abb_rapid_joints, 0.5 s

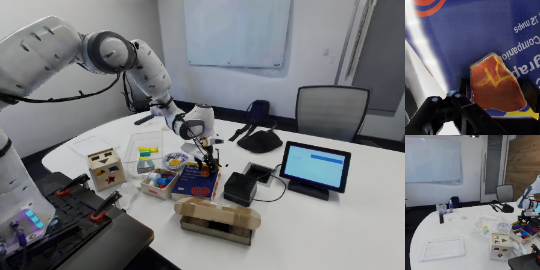R joints -14 60 -6 -92 11 152 -16, 613 -225 54, 0 0 -100, 22 98 0, 68. Camera -60 -638 660, 75 48 -45, 52 -85 -4
MoveAbsJ [-14.1,60.2,-6.1,-92.1,11.2,152.4,-16.2], vmax, fine, tool0;
g_MoveTo 68.1;

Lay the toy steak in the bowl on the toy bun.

MoveAbsJ [-8.4,53.6,-6.8,-98.8,12.2,151.9,-9.4], vmax, fine, tool0;
g_MoveTo 27.8;
